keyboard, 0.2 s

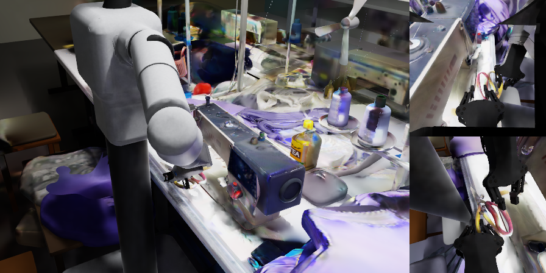R -92 722 1037, -21 71 67, 95 -1 30, 13. L -33 679 1099, 49 62 -61, -78 0 -62, 29. Camera 795, 0 48 88, 100 0 0

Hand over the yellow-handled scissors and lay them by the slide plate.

R> x13 L> x1
